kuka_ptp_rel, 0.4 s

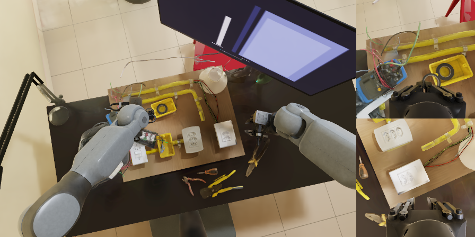R joints 82 50 -151 104 78 -19 -34, 428 -332 161, 6 13 -99, 91 -42 0, 33. L joints -43 -76 108 -72 -155 33 -30, 603 70 99, 25 -6 -97, -21 -98 0, 6. Camera 414 -28 1111, 13 -4 -99, -25 -97 0

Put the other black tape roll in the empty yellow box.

R: GRIP(32.9)
L: PTP_REL {A1 8.55, A2 -4.44, A3 -10.70, A4 9.35, A5 -9.25, A6 -4.21, A7 -16.57}
L: GRIP(0.0)
